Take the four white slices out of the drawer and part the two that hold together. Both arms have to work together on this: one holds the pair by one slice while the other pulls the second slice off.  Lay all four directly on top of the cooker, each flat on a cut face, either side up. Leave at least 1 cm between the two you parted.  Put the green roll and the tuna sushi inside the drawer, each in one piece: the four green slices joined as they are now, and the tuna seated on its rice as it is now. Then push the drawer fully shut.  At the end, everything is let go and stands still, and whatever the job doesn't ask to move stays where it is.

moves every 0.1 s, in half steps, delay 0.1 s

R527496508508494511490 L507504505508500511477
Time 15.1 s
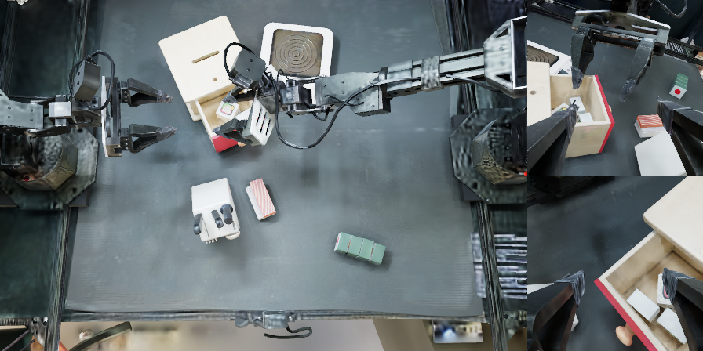C575 R476709335417555507523523594065 L458692330598516514518470406064

R556490518519488523490 L514508512517502523477
R548476519515492524494 L517498511515502518486
R552464532516496529500 L518492517517502519500
R564468530522494530500 L522492517521502523500
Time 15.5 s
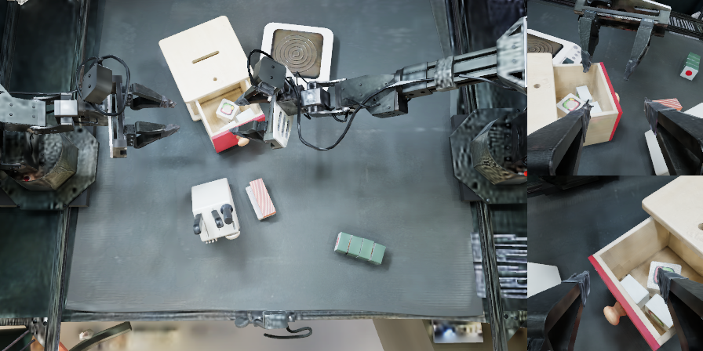C575 R484710336411546505514514598055 L460696331595529513519482403042

R551470524517498525500 L520490517516500517500
R555472526518500527500 L520490517515502518500
R567474528524500530500 L522490517517504525500
R553478526519502523500 L518488517513502518500
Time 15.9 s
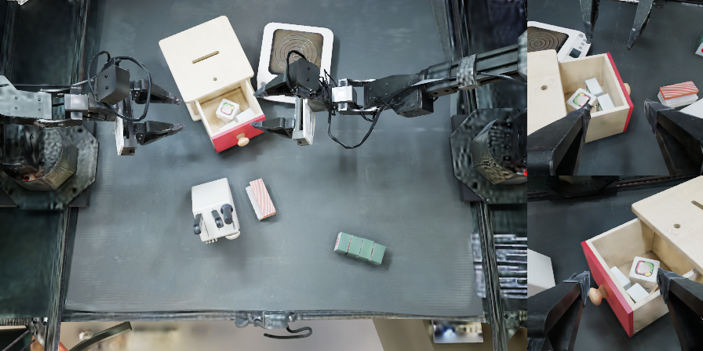C575 R494707339405531507508502600055 L462697333590542514517496402042

R554476528521504523500 L517488519513504520500
R565476528526504526500 L521490519517506525500
R551480526519504521500 L520488517510504518500
R556480529521508521500 L520488517510504518500
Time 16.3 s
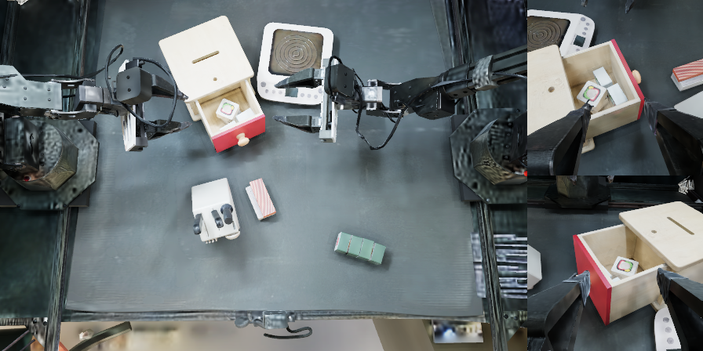C575 R504704342402517510509489599055 L464699334583555514512508401042

R569482528529510523500 L521488519511506524500
R553484524519508519500 L518486515510506518500
R555486526522512517500 L518486515509506520500
R567492528528514516500 L522486517511508524500
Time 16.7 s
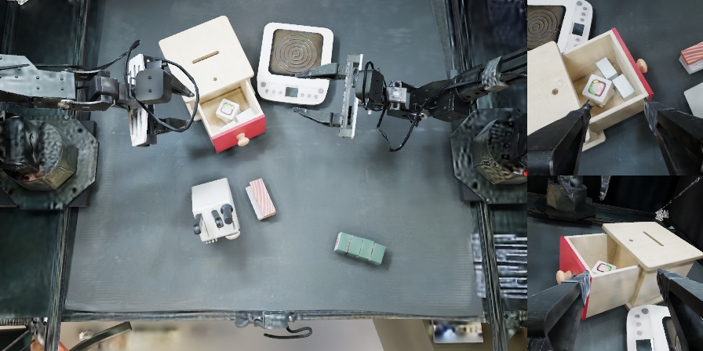C575 R513701345401503515514475596055 L466700336574566514505515401042

R580492530536518517500 L523490520512514530500
R582494532536520517500 L525490522512514530500
R557500525521514511500 L520486517505508519500
R530502515507508505500 L520484517505508519500
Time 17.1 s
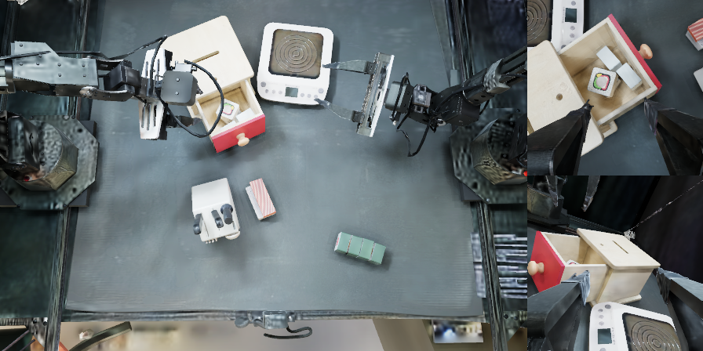C575 R524698349403488523526457587055 L469702338561578512492521403042

R513508508 L521486519507512523500
R509510507 L523488520508516529500
R507510505 L523488520507518531500
R507510505 L523488520505518531500
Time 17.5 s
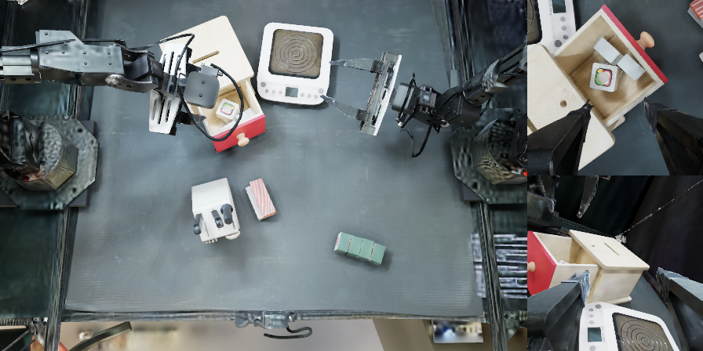C575 R525698350404487524527457586055 L472703339545589510476522405042

R505508505 L523488522503518531500
R503504505 L525486522502518531500
L523488522500520530500
L523486520498518526500
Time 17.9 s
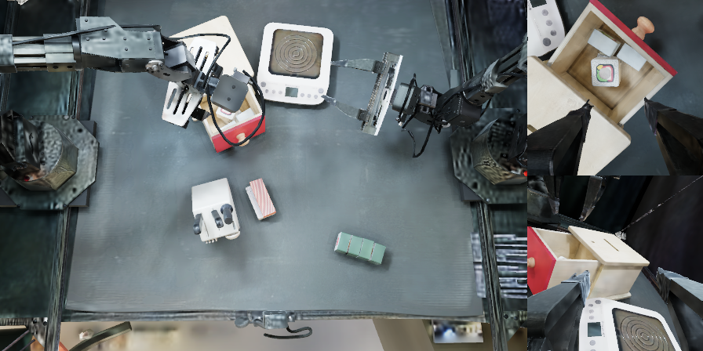C575 R526699350404488524527457586055 L475705342525597506458516411042

L519484519499516522500
L518482517497512518500
L518482515498512516500
L518482517498512516500
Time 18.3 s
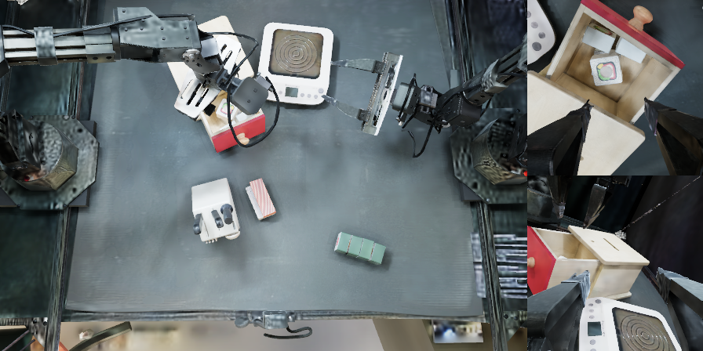C575 R526699350404488524527457586055 L477706344509600503447507416042

L518482517496514516500
L514480514497508508500
L509476509
L507474507501498494500
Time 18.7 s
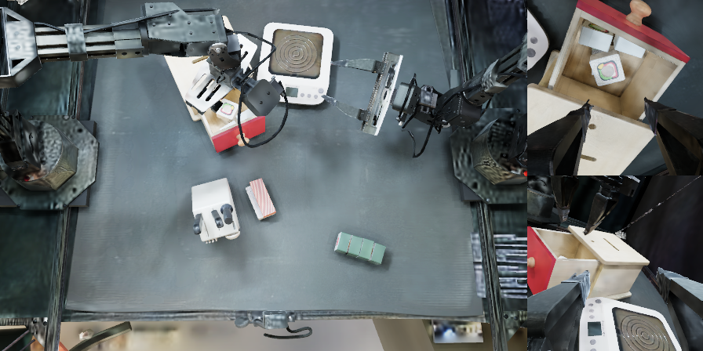C575 R526699350404488524527457586055 L479707345499600500441500420042

L507474507501498494500
L507476505501498492500
L507476507501498492500
L505480505501498494500
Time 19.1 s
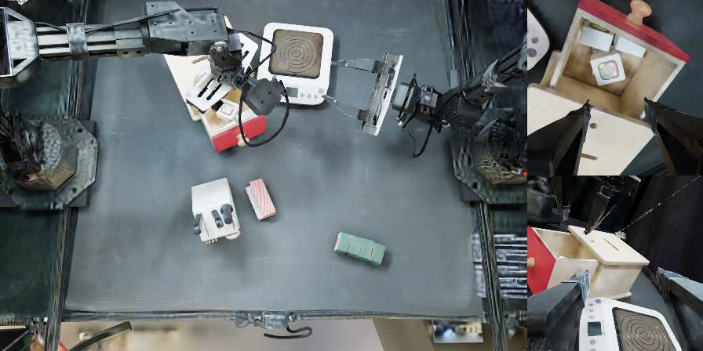C575 R526699350404488525527457586055 L479707345499600500441500419042

L503480505501498494500
L502484502
L500490500
L500496500
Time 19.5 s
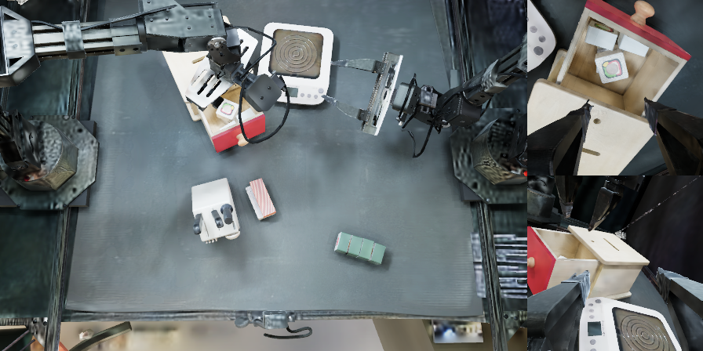C575 R526699350404488525527457586055 L480705346501600501441501419042

hold
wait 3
L505528493
L508558487
L504562486
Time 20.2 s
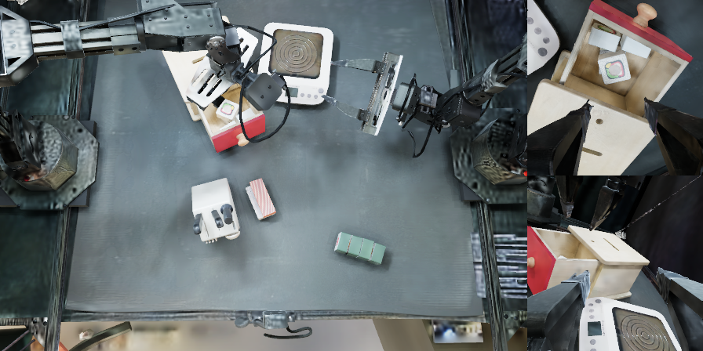C575 R526699350404488525527457586055 L481705346504600501442503419042

L503578478
L504588474499502506500
L505572466499502508500
L506546460499502508500
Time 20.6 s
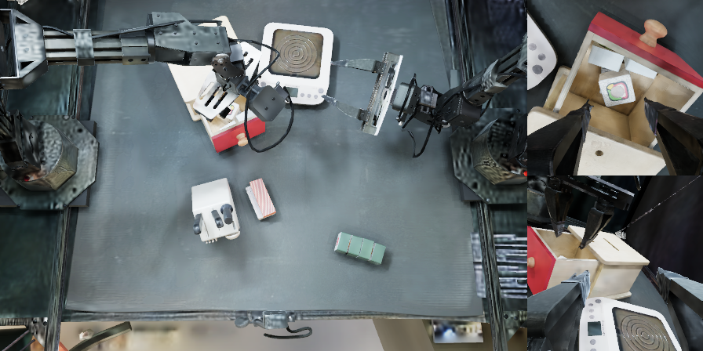C575 R526699350404488525527457586055 L483715343505600501442504419042

L505530456499502508500
L508522457499502506500
L507520469
L503516480
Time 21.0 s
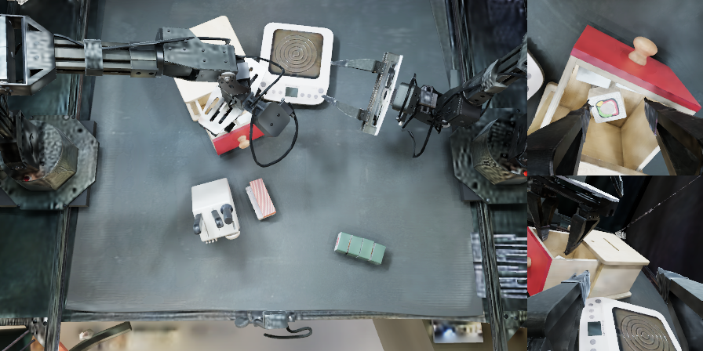C575 R526699350404488525527457586055 L485717338504600501442503419042

L500516488
L499516490
L499516492
L499516492
